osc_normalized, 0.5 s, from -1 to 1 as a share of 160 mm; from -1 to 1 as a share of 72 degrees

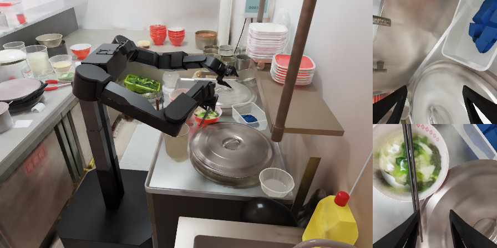R 489 98 176, 20 31 -93, 94 -31 10, 41. L 617 362 224, 76 11 -64, -47 -58 -66, 78. Camera 500 -1114 903, -9 82 -56, 99 11 0

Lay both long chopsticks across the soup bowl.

[0.118, -0.246, 0.141, 0.006, -0.002, -0.052, 0.00, 0.000, 0.000, 0.000, 0.000, 0.000, 0.000, -0.58]
